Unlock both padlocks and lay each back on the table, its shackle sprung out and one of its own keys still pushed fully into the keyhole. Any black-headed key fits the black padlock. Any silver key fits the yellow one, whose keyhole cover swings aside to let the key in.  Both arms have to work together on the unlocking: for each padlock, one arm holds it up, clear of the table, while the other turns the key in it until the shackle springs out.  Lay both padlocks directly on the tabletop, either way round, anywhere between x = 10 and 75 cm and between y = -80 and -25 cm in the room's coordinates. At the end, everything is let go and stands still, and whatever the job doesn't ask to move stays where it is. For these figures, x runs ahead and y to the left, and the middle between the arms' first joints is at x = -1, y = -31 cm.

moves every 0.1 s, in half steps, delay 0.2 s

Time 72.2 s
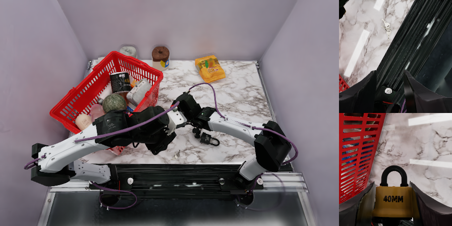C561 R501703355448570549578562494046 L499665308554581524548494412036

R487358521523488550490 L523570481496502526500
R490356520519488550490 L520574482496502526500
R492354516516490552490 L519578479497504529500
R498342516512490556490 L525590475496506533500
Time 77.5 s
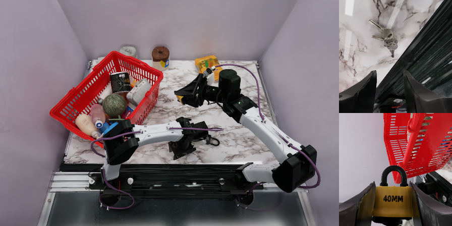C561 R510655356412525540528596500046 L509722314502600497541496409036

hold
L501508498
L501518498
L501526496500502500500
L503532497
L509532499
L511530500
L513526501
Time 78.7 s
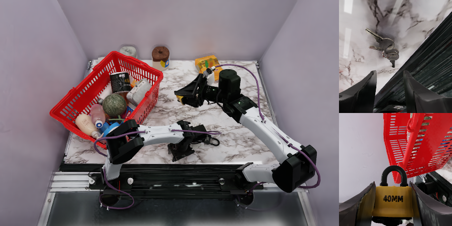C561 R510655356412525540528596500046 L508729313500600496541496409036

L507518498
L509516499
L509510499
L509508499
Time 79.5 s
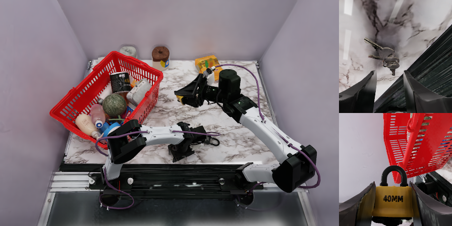C561 R510655356412525540528596500046 L508732314500600496541496409036

L504502500
hold
hold
hold
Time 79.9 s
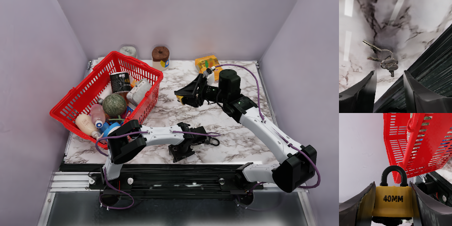C561 R510655356412525540528596500046 L509732313501600496541496409036

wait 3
L500504500
L499510497
L499512497
L499512497
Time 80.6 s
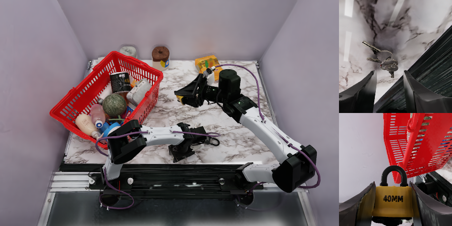C561 R510655356412525540528596500046 L509732313502600496541496409036

L503512499
L503510499
L502508501
L502508501
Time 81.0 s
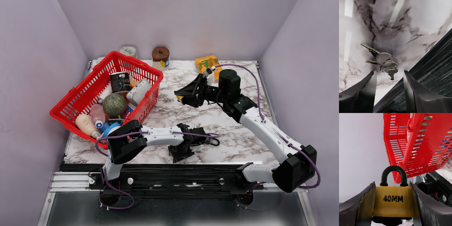C561 R510655356412525540528596500046 L508734313501600496541496409036

L502508501
L503508499
L502508501
L502508501
L502508501
L502506501500500500485
L502502501500500500485
L503502497500500500482
L503502493496500499491
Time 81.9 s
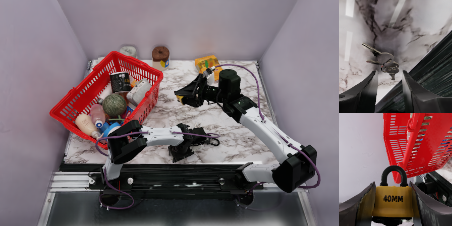C561 R510655356412525540528596500046 L508734314501600498541497409028

L503502493496500499494
L504502491
L504502491
L504502491
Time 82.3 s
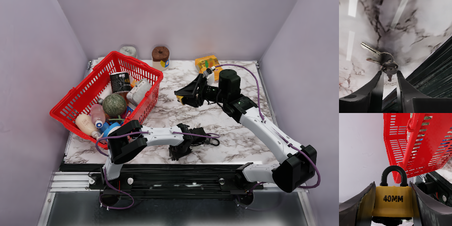C561 R510655356412525540528596500046 L508734314501600499541499409017

L504502491494500498483
L504502491494500498483
L504502489494500498484
L504502489494500498484
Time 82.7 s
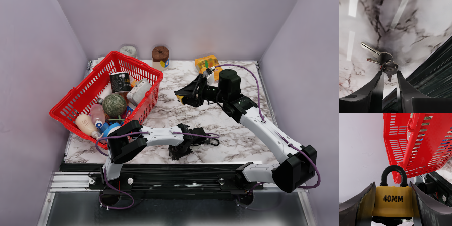C561 R510655356412525540528596500046 L508734314501600499541499409016

L504502491494500498484
L504494489
L504486489
L504470491
L504454489
L504434489
L507414492
L508418497
L505432498
L500446496
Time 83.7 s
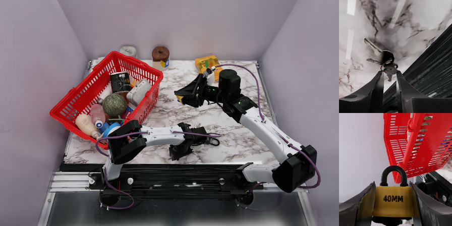C561 R510655356412525540528596500046 L509731314500600498540498408016

L500450496
L505450498500500494490
L507452498500500494490
L507456498501500492490
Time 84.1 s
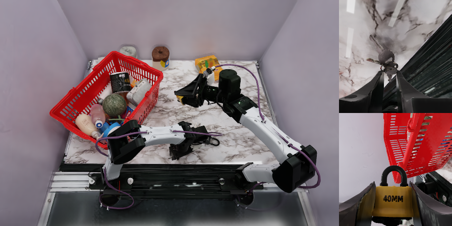C561 R510655356412525540528596500046 L508729313498600497540498408016

L505470498
L499488497
hold
L500508500
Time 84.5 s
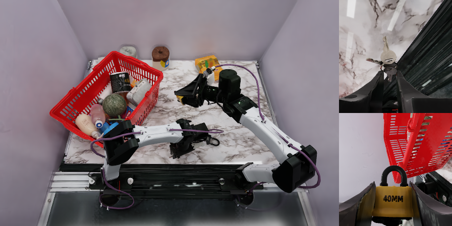C561 R510655356412525540528596500046 L509722313503600498540497408016

L502508501
L502508501
L502508501
L502508501
L502508501
L500506500
L500506500
L500504500
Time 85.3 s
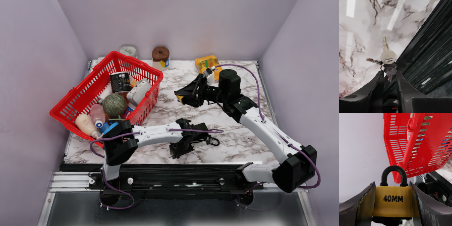C561 R510655356412525540528596500046 L509722313502600497540497408016

hold
hold
hold
hold
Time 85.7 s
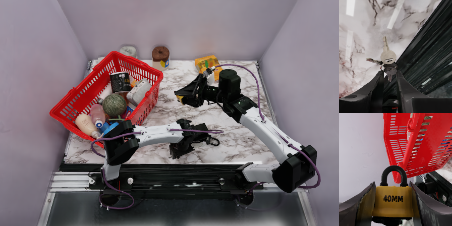C561 R510655356412525540528596500046 L509723313501600497540497408016

L509482499504502500490
L519464497510504497490
L528460500523512492490
L527466508536518491490
L521478519545520490490
L524478531552520484490
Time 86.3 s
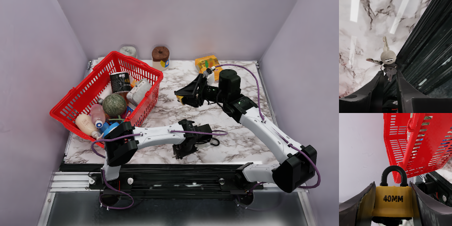C561 R510655356412525540528596500046 L513720312504600501536499407016

L528478543554520476490
L527480547557522475490
L529478552558524473490
L533472554560524472490
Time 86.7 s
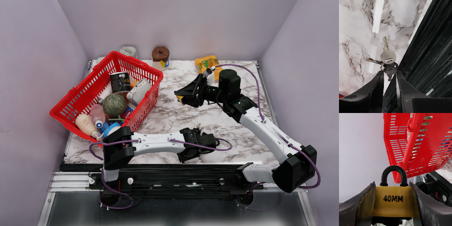C561 R510655356412525540528596500046 L517719312510598519528516405016

L536464555561522470490
L537454558562522469490
L538442562562522469490
L535434563562520469490
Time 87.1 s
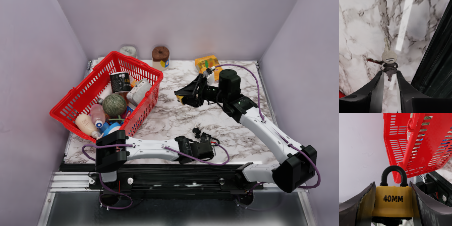C561 R510655356412525540528596500046 L520718316522589539519535408016

L534424567563520467490
L532418566564520467490
L528408565564520469490
L529398563566518470490
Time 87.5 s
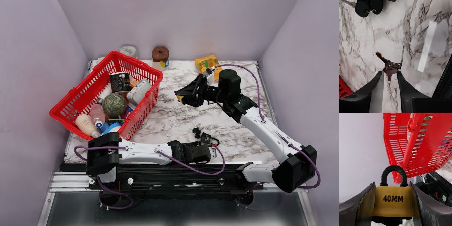C561 R510655356412525540528596500046 L523714323537575554514554417016

L529388559564518467490
L524382554566516468490
L522374547564516467490
L522366541564514467490
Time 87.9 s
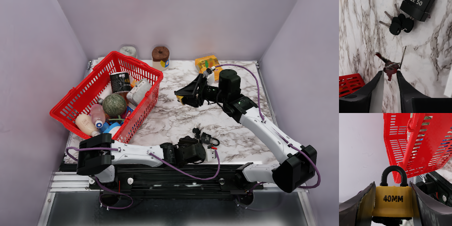C561 R510655356412525540528596500046 L527705329551556565511571431016

L522358532564514467490
L517356522563512465490
L513352511563512465490
L507350503561510464490
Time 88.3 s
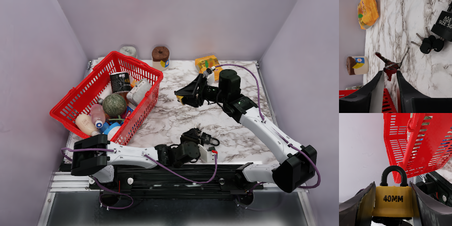C561 R510655356412525540528596500046 L532693333564533570512585449016

L498346493562508462490
L491344486561508460490
L472346489561506460490
L455348493561504460490
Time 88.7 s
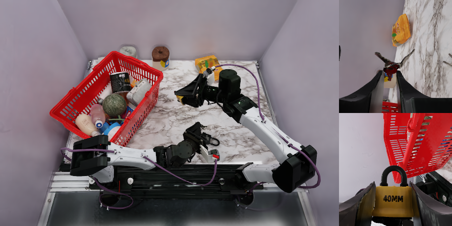C561 R510655356412525540528596500046 L536678333571507570518594471016

L450378502548502465490
L450404508535500471490
L452428513524498477490
L454446518518498481490
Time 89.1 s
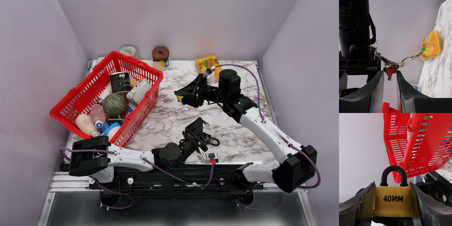C561 R510655356412525540528596500046 L535664331574483565529595492016

L457458517515498484490
L457464517512498485490
L460466514511498487490
L463468511509498488490
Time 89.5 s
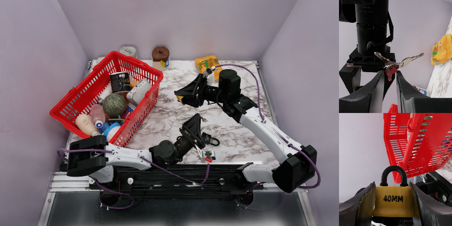C561 R510655356412525540528596500046 L532659333573476564533594497016

L467470506509498488490
L470474505509498488490
L472478506508498490490
L472478506506496490490
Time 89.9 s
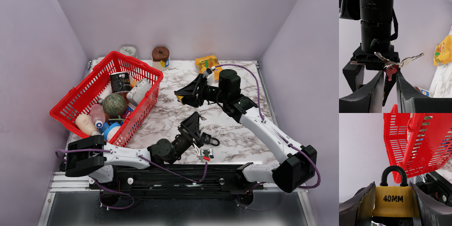C561 R510655356412525540528596500046 L531658334573474563534594499016

L474478507506496491490
L481478503504498491490
L488486502502500494490
hold
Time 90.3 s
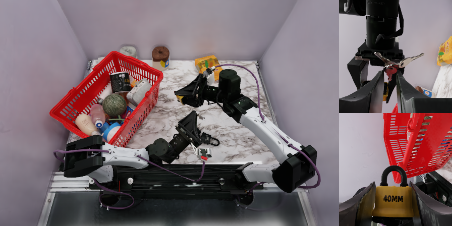C561 R510655356412525540528596500046 L528656335572471563536593501016

L503506499
L504508500
L504506500
L504506500
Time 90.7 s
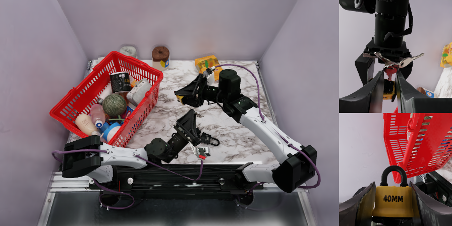C561 R510655356412525540528596500046 L527654335571468563539592502016

L504506500
L504506500
L504506500
L504506501
L504506501
L504506500
L502504501
L502504501
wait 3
